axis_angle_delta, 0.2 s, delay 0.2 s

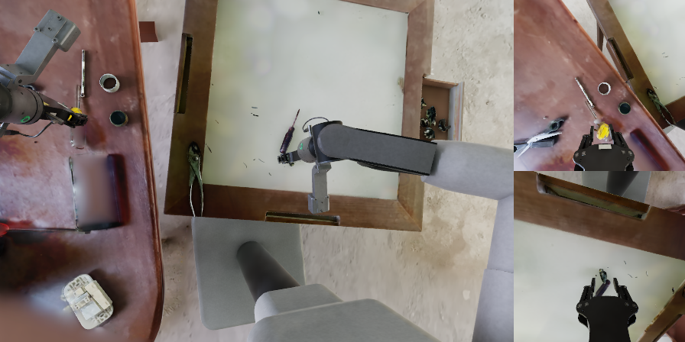R 363 -72 47, 0 0 -100, -4 100 0, 43. L 489 424 178, 15 -10 -98, -58 -82 -1, 37. Camera 311 172 849, 3 -18 -98, -10 -98 17

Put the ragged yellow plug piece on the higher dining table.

right position: -0.1 -0.1 -2.4; rotation: 0.00 -0.03 1.00 2.5; gripper: 3.6
left position: -0.2 -0.1 -3.6; rotation: -0.57 0.81 0.14 0.5; gripper: 3.1
